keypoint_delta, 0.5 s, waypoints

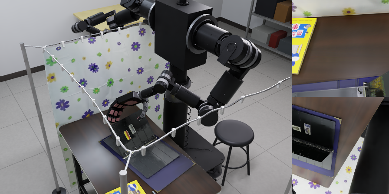R -249 1035 2069, 0 100 3, 97 1 -25, 117, tips -37 85 167, 69 210 227, 66 238 202, 64 257 169. L -81 1151 1433, 22 94 25, 93 -28 25, 117, tips -32 -93 163, 63 -218 211, 48 -243 186, 44 -261 153. Camera 1386, 0 56 83, 100 0 0

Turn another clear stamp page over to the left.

Rt500500500i499500500m501500500r500500500 L508480487502498496512501497t500500500i498500500m500500500r500500500
